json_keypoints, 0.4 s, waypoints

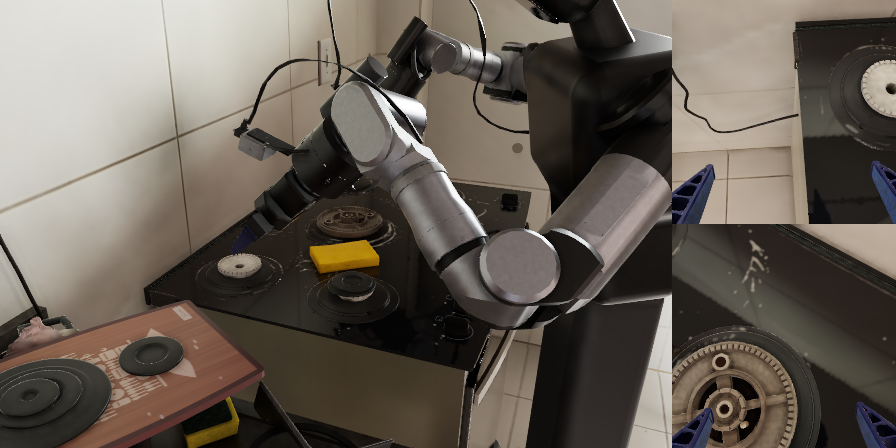R 398 -330 127, 63 17 -76, 26 -97 0, 82. L 529 110 144, 68 -28 -68, -38 -93 0, 95. Camera 372 920 521, 4 -91 -40, -100 -4 -1
{"right": {"points": [322.9, -349.7, 218.1, 384.7, -280.4, 126.4, 411.3, -379.3, 126.8]}, "left": {"points": [447.4, 142.7, 226.1, 506.9, 56.6, 144.0, 550.4, 162.8, 144.4]}}

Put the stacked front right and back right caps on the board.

{"right": {"points": [321.9, -350.1, 214.0, 383.7, -280.7, 122.4, 410.3, -379.8, 122.7]}, "left": {"points": [353.1, 109.3, 188.1, 392.5, 16.1, 101.6, 454.1, 113.6, 101.4]}}
